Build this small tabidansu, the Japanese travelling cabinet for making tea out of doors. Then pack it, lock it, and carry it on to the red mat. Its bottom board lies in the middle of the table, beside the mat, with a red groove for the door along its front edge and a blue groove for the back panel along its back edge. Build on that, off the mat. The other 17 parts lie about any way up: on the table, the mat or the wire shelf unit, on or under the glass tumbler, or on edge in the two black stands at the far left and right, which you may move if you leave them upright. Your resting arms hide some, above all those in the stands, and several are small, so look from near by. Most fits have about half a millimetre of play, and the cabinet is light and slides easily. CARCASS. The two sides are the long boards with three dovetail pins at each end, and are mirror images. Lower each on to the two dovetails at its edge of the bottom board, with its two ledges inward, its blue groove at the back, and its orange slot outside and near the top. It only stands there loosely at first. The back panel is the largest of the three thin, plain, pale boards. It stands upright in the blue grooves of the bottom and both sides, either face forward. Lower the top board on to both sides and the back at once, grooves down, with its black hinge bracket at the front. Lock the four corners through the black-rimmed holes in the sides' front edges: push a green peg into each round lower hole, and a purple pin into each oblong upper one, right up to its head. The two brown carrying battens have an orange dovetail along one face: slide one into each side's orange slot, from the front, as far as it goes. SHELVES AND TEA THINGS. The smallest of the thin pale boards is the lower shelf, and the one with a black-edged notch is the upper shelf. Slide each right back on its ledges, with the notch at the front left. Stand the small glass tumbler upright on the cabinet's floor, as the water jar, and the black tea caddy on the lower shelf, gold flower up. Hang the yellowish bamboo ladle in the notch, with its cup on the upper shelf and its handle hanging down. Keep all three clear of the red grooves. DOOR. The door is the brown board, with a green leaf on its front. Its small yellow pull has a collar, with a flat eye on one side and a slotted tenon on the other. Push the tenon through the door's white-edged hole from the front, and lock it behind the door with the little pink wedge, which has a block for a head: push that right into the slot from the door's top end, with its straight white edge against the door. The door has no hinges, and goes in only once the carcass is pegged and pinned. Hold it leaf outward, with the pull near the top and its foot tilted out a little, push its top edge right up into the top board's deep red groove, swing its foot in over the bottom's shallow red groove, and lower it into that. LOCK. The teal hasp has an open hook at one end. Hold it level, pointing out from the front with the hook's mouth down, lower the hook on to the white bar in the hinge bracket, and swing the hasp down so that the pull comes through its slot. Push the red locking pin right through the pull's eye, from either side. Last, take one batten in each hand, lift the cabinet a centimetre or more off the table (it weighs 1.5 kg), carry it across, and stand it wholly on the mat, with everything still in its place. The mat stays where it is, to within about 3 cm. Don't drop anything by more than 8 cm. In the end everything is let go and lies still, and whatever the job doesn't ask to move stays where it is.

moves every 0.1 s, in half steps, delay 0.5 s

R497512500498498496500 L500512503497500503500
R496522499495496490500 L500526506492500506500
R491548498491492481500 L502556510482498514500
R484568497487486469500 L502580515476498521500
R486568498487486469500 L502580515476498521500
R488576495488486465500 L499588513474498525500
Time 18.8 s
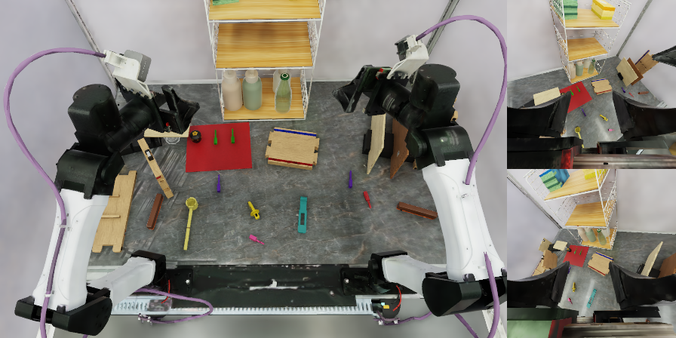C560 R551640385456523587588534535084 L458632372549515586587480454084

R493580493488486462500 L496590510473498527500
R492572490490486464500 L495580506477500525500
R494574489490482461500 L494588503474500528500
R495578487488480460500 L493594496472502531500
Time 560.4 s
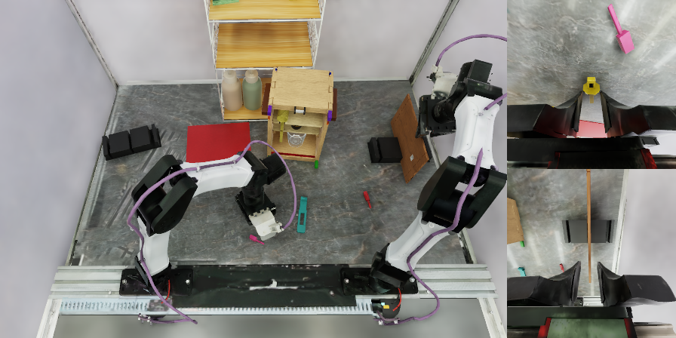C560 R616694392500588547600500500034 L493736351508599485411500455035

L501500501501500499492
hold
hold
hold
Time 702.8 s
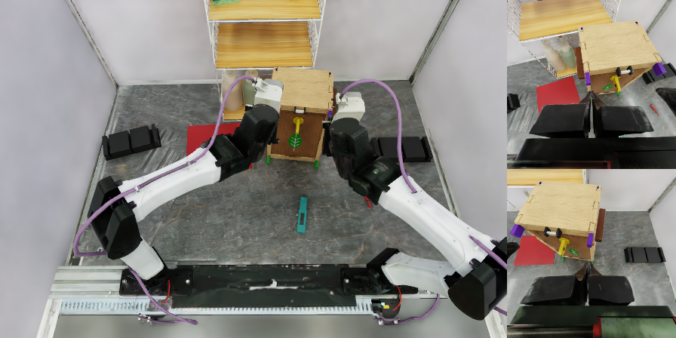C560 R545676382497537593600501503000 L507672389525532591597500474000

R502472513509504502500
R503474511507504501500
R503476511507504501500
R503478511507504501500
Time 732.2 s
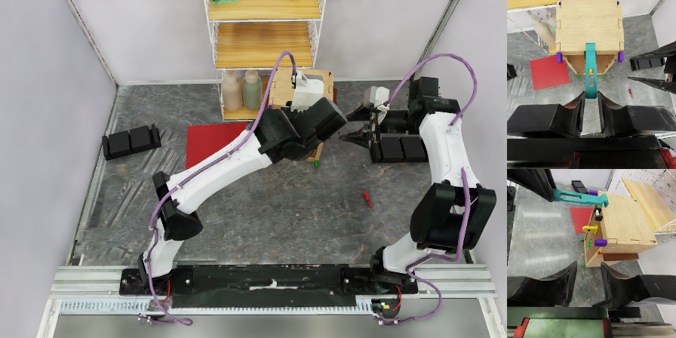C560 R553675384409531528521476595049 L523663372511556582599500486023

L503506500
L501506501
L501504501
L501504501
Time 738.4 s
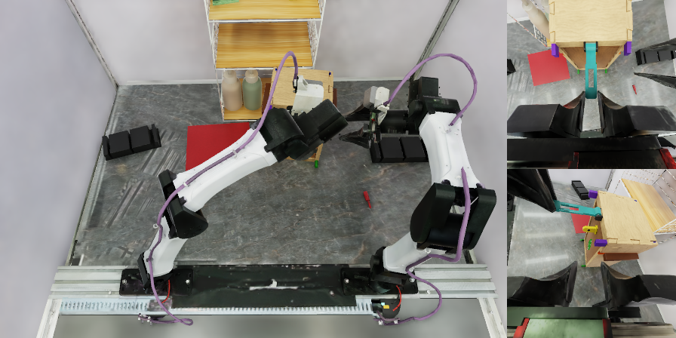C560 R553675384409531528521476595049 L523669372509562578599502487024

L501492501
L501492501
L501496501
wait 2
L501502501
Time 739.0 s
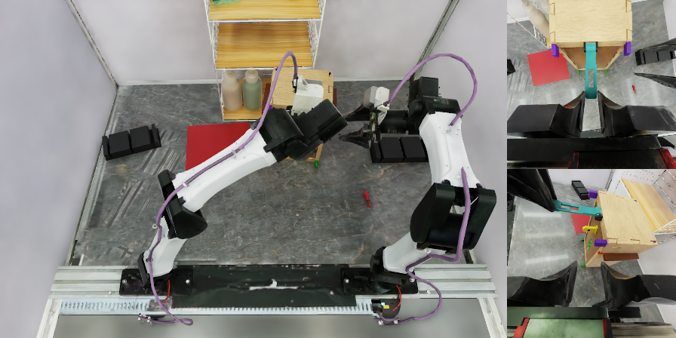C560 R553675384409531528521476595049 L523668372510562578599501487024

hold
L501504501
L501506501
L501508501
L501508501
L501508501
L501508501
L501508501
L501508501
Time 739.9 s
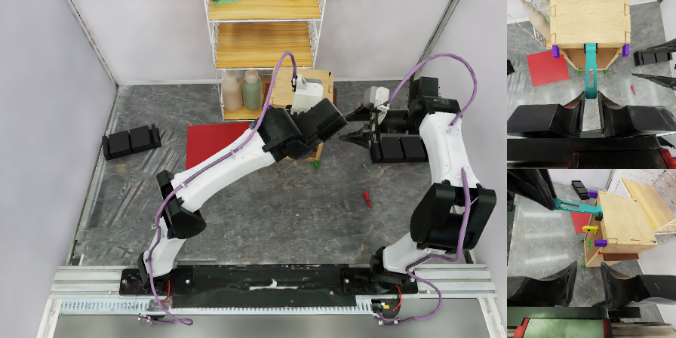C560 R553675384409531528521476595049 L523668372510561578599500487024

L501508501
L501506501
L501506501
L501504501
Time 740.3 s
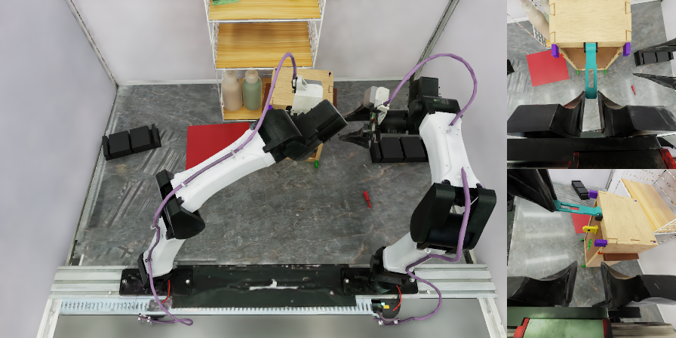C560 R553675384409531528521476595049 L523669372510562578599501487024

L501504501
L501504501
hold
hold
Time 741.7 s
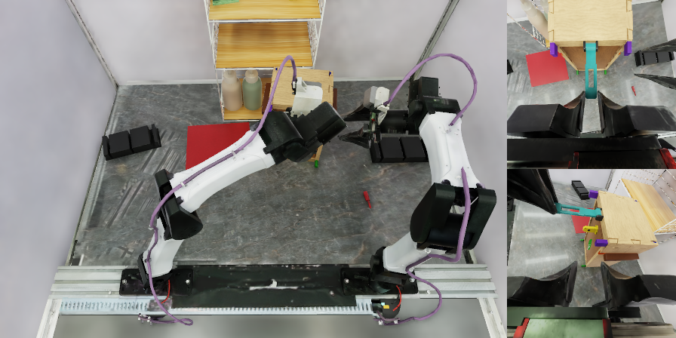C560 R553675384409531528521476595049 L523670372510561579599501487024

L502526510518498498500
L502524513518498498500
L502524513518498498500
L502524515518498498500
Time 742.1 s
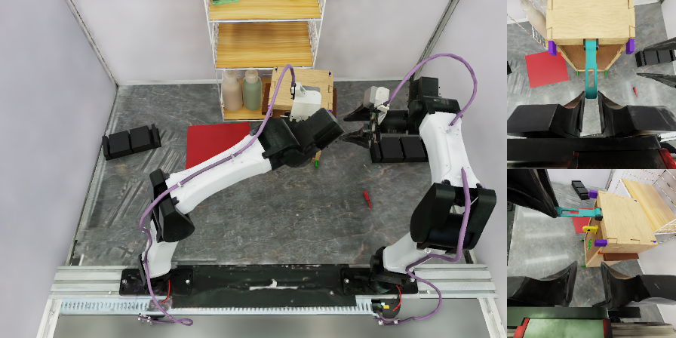C560 R553675384409531528521476595049 L523674372510558581599500487024

L501524517518498498500
L502522518518500501500
L501522520518500501500
L501520520516500501500
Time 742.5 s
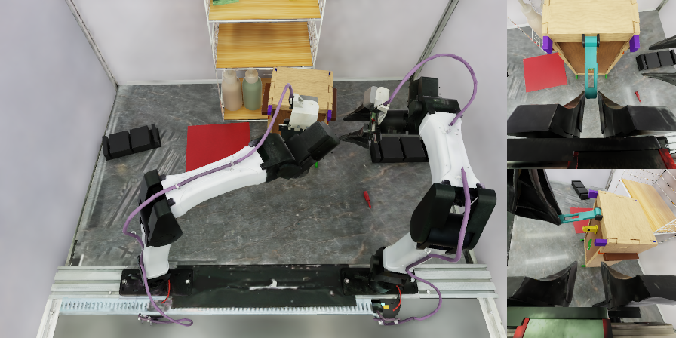C560 R553675384409531528521476595049 L523679373511550586599500487024

L502518521516498501500
L504516520514500499500
L505516518513500501500
L504516517511500499500
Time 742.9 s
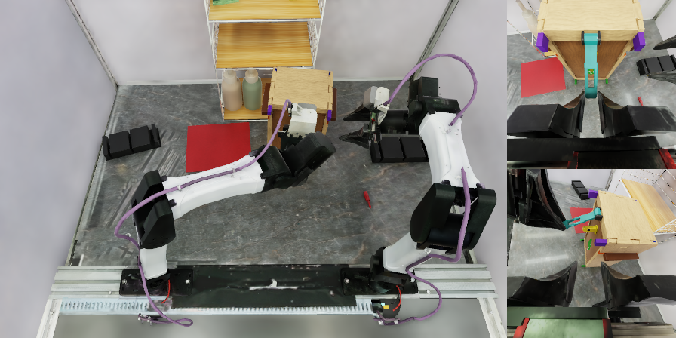C560 R553675384409531528521476595049 L524683376512542590599500487024

L504514517508502500500
L504516520508502500500
L505516521508502500500
L504518522508502500500
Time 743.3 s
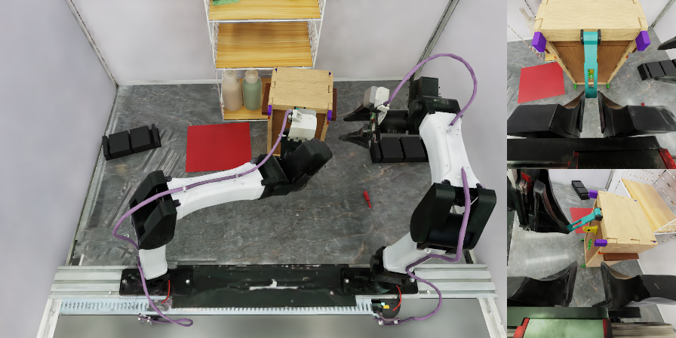C560 R553675384409531528521476595049 L524686378512535593599500488024

L504518525508502500500
L504518528508500500500
L506518529508500500500
L506518532508500500500
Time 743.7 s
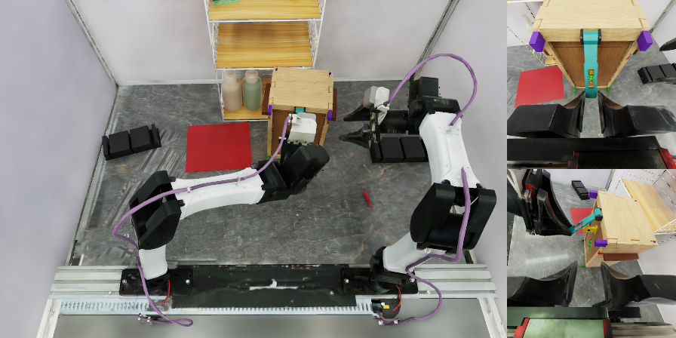C560 R553675384409531528521476595049 L524687380512529595599500488024

L507520534508500500500
L507522536510500501500
L509522538510500498500
L509520538510500498500
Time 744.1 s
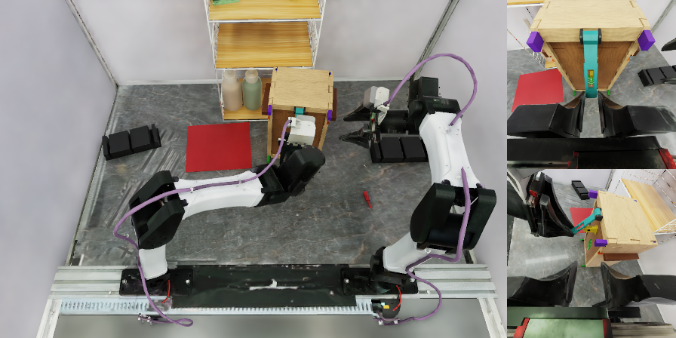C560 R553675384409531528521476595049 L524688381513525596599500487024

L509520535510500498500
L507518536510500498500
L507516536510500498500
L507514531507500498500
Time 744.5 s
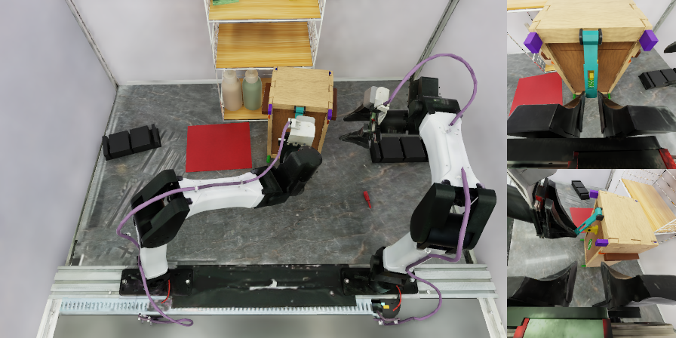C560 R553675384409531528521476595049 L525689384513520597599501487024

L507514531507500498500
L507514531508502500500
L509514532510502498500
L507514531508502497500
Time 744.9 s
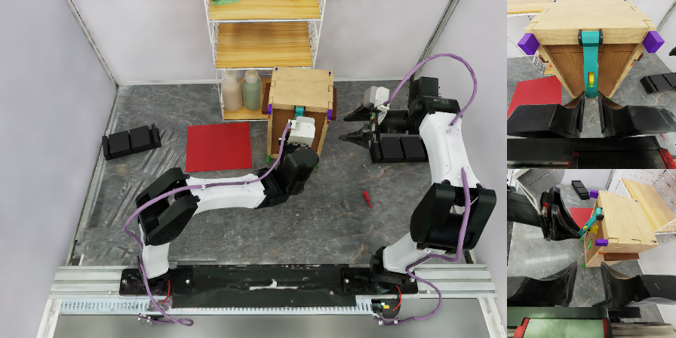C560 R553675384409531528521476595049 L525690387513515598599500487024

L507512528506502497500
L508512524
L508510521
L507510520
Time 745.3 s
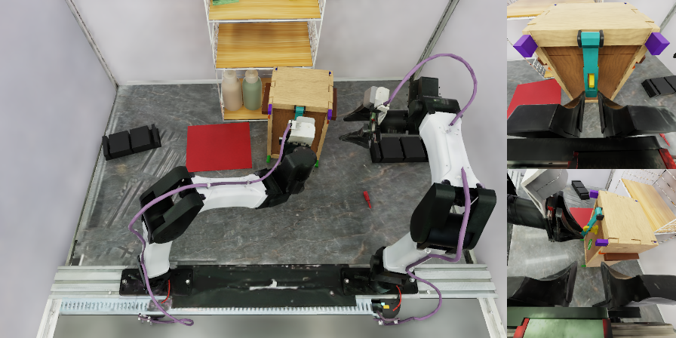C560 R553675384409531528521476595049 L525691389512511599599501488024

L508510518
L508510518
L508510518
L506510517
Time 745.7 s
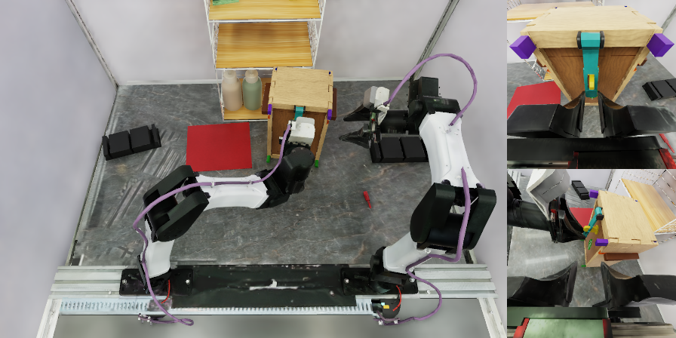C560 R553675384409531528521476595049 L525691390512509599599501488024

L506508511
L506506505
L504502501
L504502498
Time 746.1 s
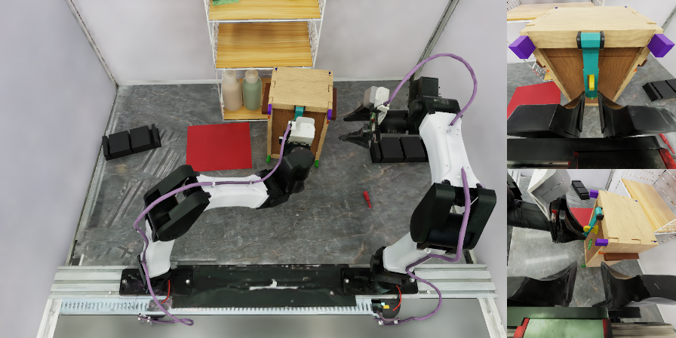C560 R553675384409531528521476595049 L526692391512508599599500488024

L504502498
L503502497
L503502497
hold
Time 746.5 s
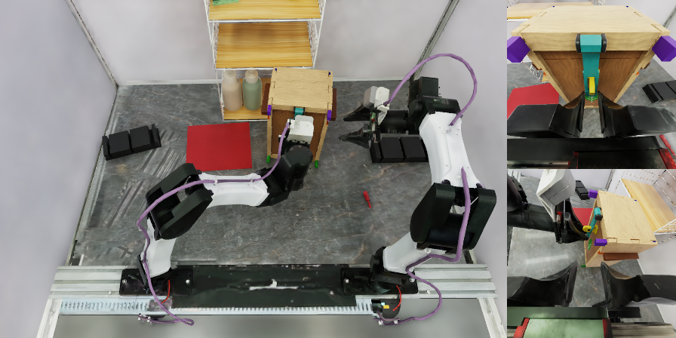C560 R553675384409531528521476595049 L526692393513508599599499487024

hold
hold
hold
hold
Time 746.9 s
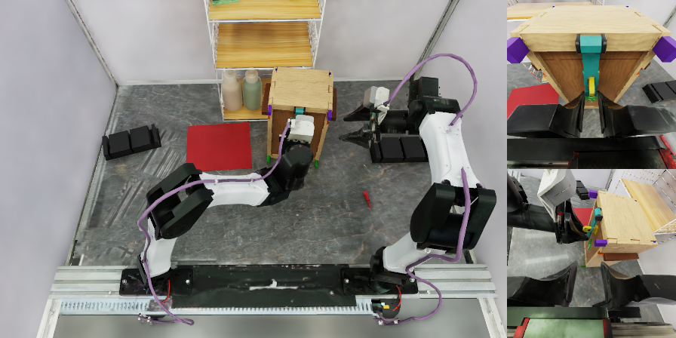C560 R553675384409531528521476595049 L526692393513508599599499487024

hold
R503502497500500500486 L500502497501500501522
R505502494500500500486 L501502499501500501522
R515504487500500500490 L501502499500500500516
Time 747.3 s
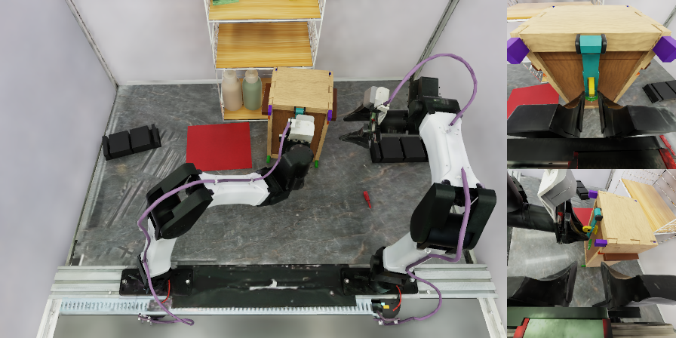C560 R553675384409531528521476595049 L526692393513508599599500487024

R523506478
R534512469494504497500
R538516461490506496500
R539524460481512491500 L500502494
R541532461475516486500 L499502489
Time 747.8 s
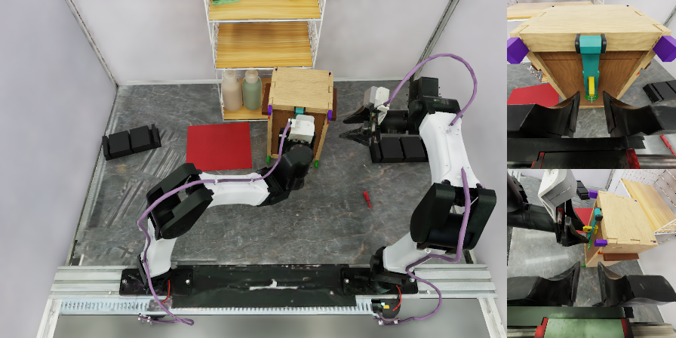C560 R553676383409532528521476595036 L526692393513508599599500487045

R538542464468520479500 L497504476
R538548470462526474500 L491506465
R540552477458530472500 L486508450499504501500
R543556482456534471500 L484502437499510499500
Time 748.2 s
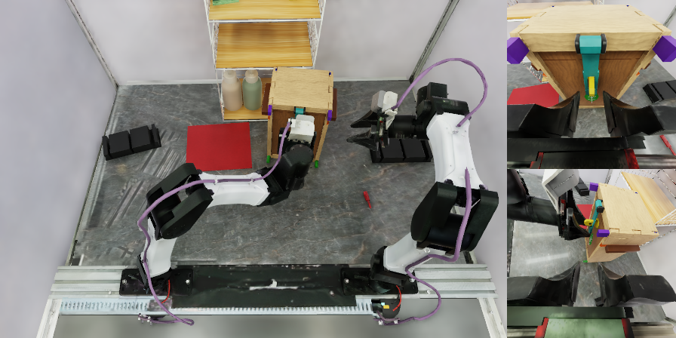C560 R559677380411533531525479595036 L526692393513508599599500487045

R543556488457538470500 L479482440500518494500
R541558491457540470500 L475464450501526487500
R541556494460542469500 L476458464499538483500
R538552494463540469500 L480462474498546485500
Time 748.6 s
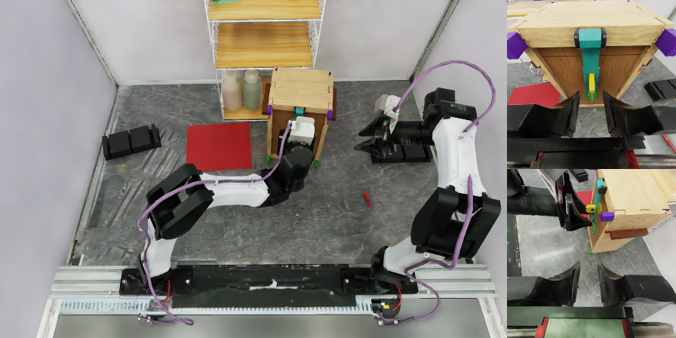C560 R564681376417546533532489594036 L526696390513510599599503487045

R538554497464542468500 L482466481498552485500
R539554495464542468500 L478468485498552485500
R537554495466544466500 L475470483501554487500
R537554495467546468500 L478468477502556489500
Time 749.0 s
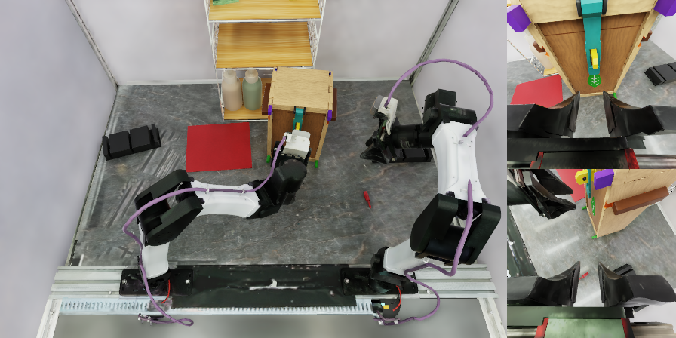C560 R569688374430562535547503588036 L521696382522513597597504477045

R537558495467546468500 L479466473505556491500
R537560495467546468500 L476466470508554494500
R537562495467546468500 L479470470510550498500
R535568494466546469500 L480476468511544499500
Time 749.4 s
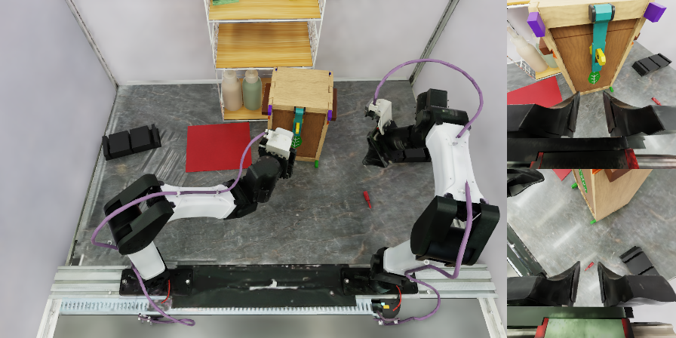C560 R572694372444576533562511578036 L515694381542515590591498458045

R533572490463548469500 L489482471510536501500
R533572487464548468500 L493492472507528504500
R532570486466546466500 L499494477506520503500
R530568484467544468500 L499496480504514501500
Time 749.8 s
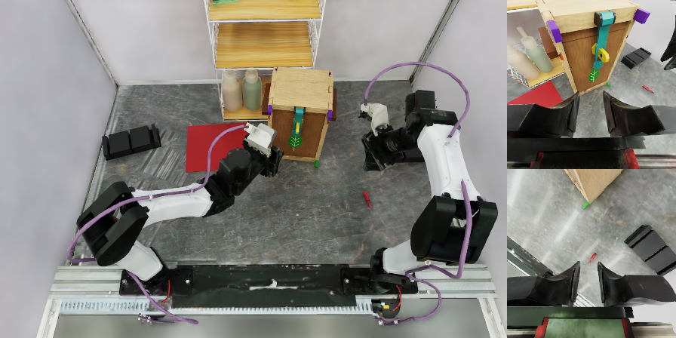C560 R575701371461587529576513563036 L509691380560514579580496440045

R526552489478534474500 L496500486503510500500
R526548489482532475500 L495500487503506500500
R524542489483528477500 L492498490
R521540489483526477500 L494496492
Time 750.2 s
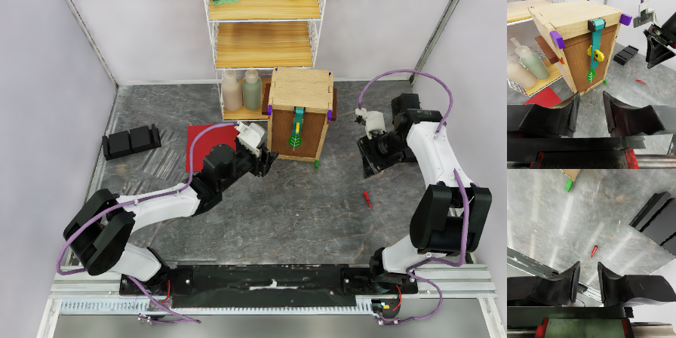C560 R577710368476595518588514545036 L508689378569511571572498430045

R518538492485520481500 L495494493
R518534492486516482500 L497490497
R518530492489514482500 L499494499
R517530491489514482500 L500496500
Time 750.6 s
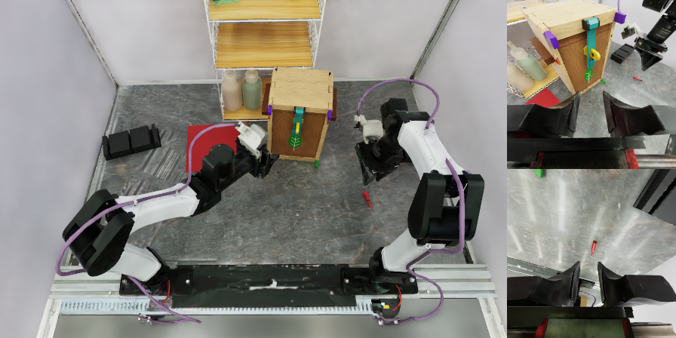C560 R579716366486598510595511530036 L508690377571512569570499428045

R515530489489514482500
R515528492489512485500 L501496501
R515526492489510485500 L500496503
R514522494492508485500 L501496501
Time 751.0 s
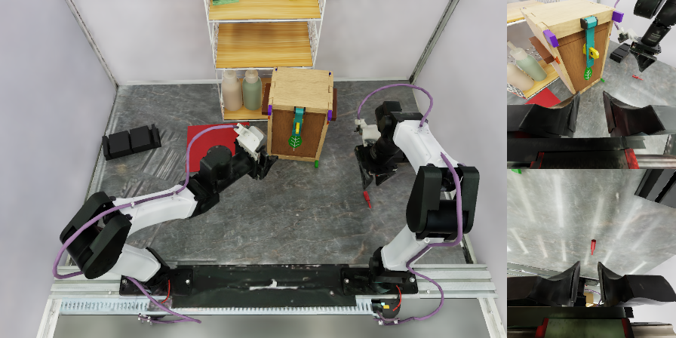C560 R580719365491600504597508521036 L507689376572511568569499428045

R515516495495504487500
R514512496497502489500
R514512496497502489500
R514512496497502489500
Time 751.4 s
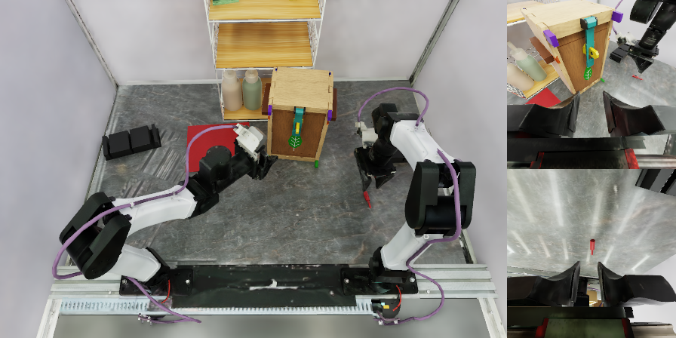C560 R580722363494600500599506516036 L507689375572511568569499427045

R514512496497502489500
R511512497497500492500
R507508498498500493500
R503504500
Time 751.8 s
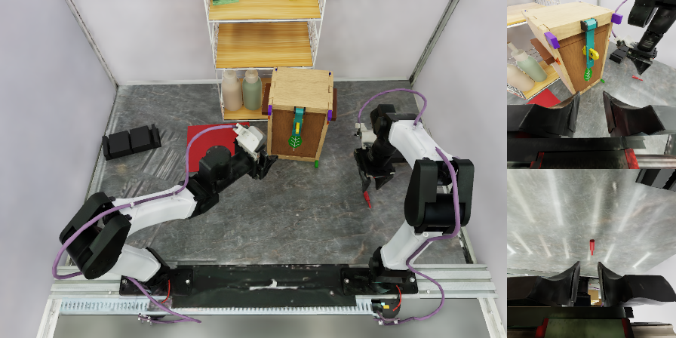C560 R580722363495600500599505514036 L507689376572511568569499427045

hold
hold
hold
hold
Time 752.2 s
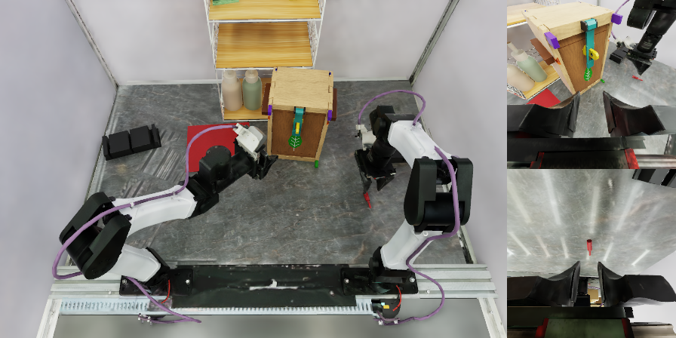C560 R582724363499600498599501514036 L507689376572511568569499427045

R499506499
R499512499
R499526499
R496538502
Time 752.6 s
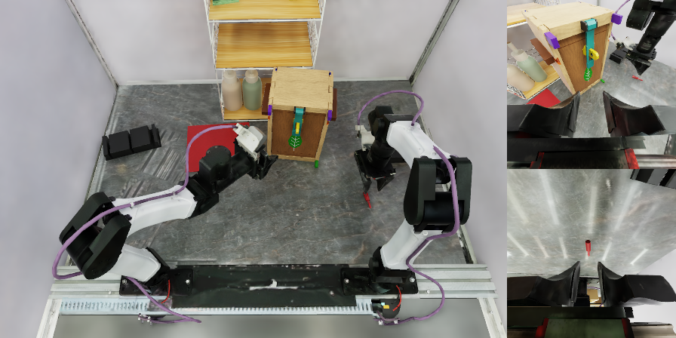C560 R582724363501600498599499514036 L507689376572511568569499427045

R496542504
R496540507
R498528511
R498524511
R499520510
R497520506
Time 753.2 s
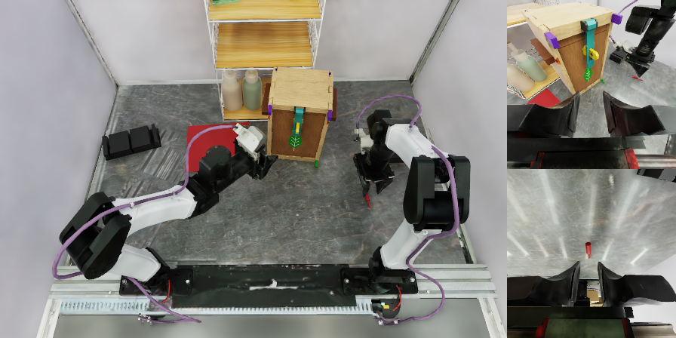C560 R582729362501600497599500514036 L507689376572511568569499427045

R499520504
R499518504
R499518504
R499512504
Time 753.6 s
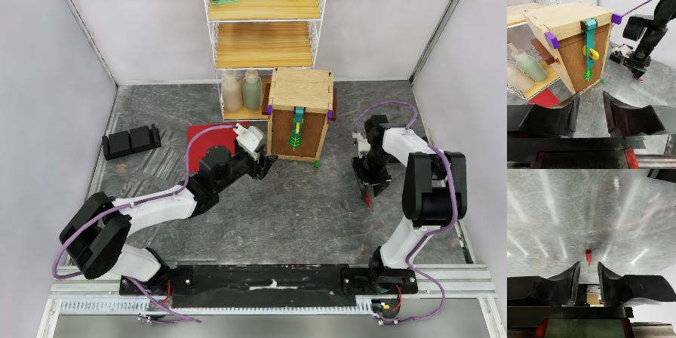C560 R582733362501600498599500514036 L507689376572511568569499427045

R499508504
R499502504
R499502504
R499502504
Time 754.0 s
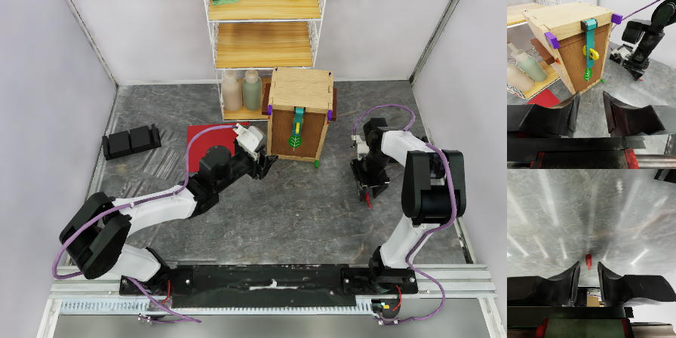C560 R582736362501600498599500514036 L507689376572511568569499427045

R499502504
R499502504
R499502504
R499502504
R499502504
R499502504
R499502504
R499502504
R499502504501498501464
R499502504501498501464
R499502501500498503477
R499502499499498501490
R500502500499498501490
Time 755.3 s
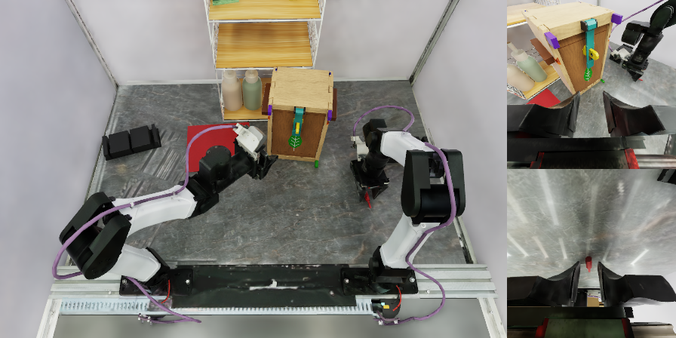C560 R582737362501600498599499514036 L507689376572511568569499427045

R500502500500498503490
hold
hold
hold
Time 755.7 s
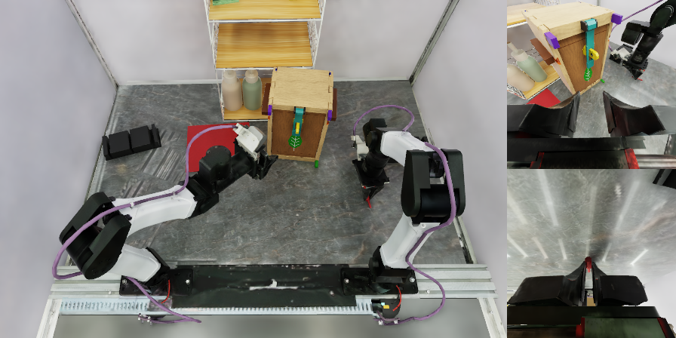C560 R582737363501600498599499514011 L508689376572511568569499427045

hold
R497494500
R497486500
R496466502502502504490
R493446502505506507490
R486424506511512512490
R482404508515518516490
R475400510524528522490
R471408509527536527490
R466424504527540530490
R463436502526542534490
R462446500526542537490
R461450505529544537490
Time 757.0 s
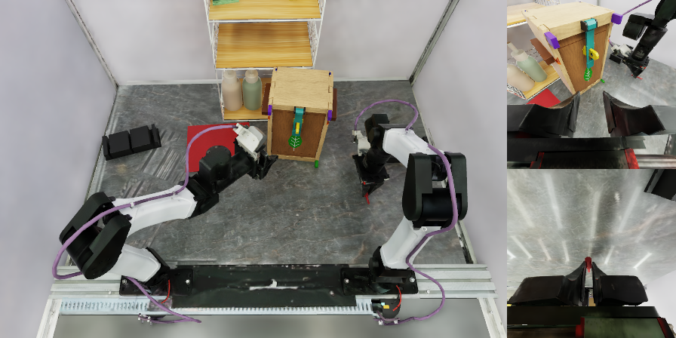C560 R579730366495600506599504510011 L508689376572511568569499427045

R460448515532544537490
R458444519534544537490
R462442525534544537490
R463442526534544537490
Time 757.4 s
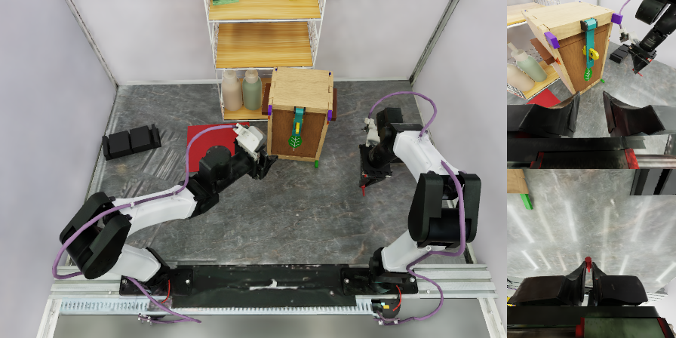C560 R575722367484597521598518494011 L508689376572511568569499427045

R465442527536544538490
R465442527536544538490
R463440529536542538490
R463436532539542538490
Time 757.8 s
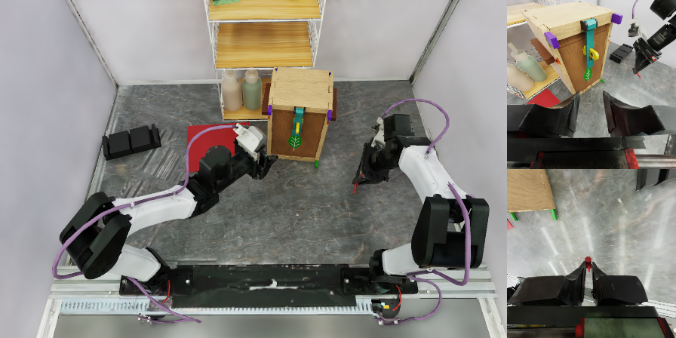C560 R570717368475589538592534479011 L508689376572511568569499427045

R463436532539542538490
R466436531540542536490
R469432534540546536490
R475430537540548536490
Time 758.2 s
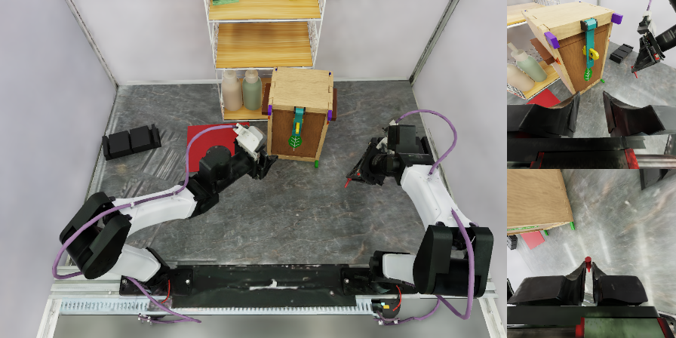C560 R566713370472579555579551467011 L508689376572511568569499427045

R479430538540550536490
R485428538540552536490
R488428537543552536490
R490424537543554536490
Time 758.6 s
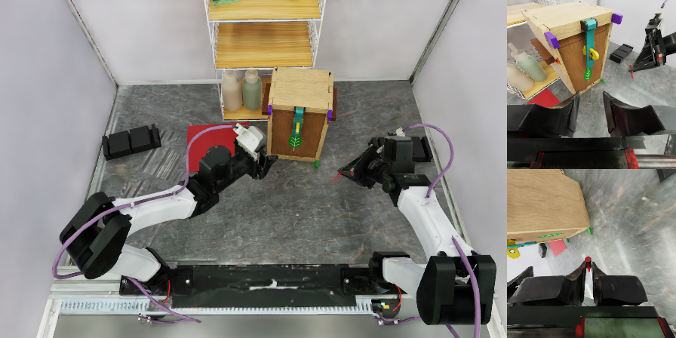C560 R558708372471564571564568464011 L508689376572511568569499427045

R496422537544556537490
R499420537543556539490
R502418537544558540490
R506422535543558542490
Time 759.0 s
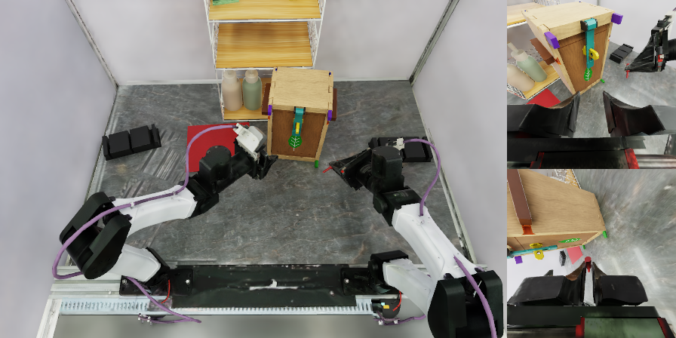C560 R552704374475550583546581465011 L508689376572511568569499427045

R507424536542556540490
R512424538540556539490
R515426543539548535490
R516430542533542530490
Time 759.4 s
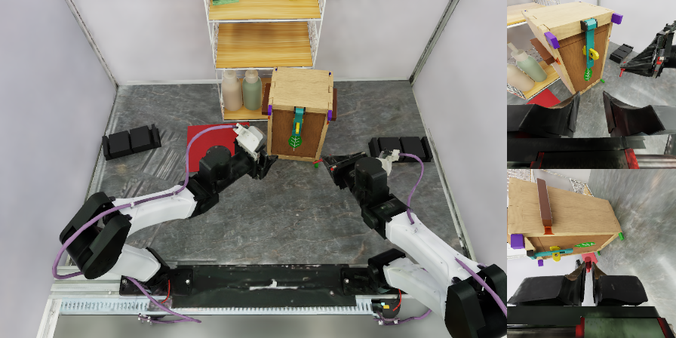C560 R546699377485534593529591471011 L508689376572511568569499427045

R520430534528532526490
R514428532525524523490
R509428529524516519490
R503436530519512515490
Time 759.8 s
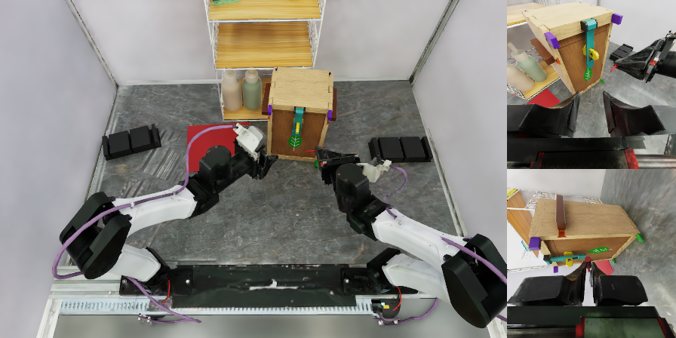C560 R542696382500522598512597478011 L508689376572511568569499427045

R503444527516512512490
R503448524513510512490
R501450523512510511490
R502452518510508509490
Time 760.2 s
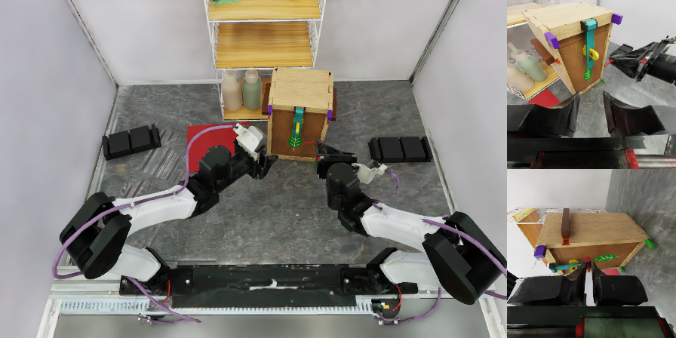C560 R543694386509515598505599484011 L508689376572511568569499427045

R502454515512508508490
R505456513512508508490
R506458511512508508490
R508458510510508507490
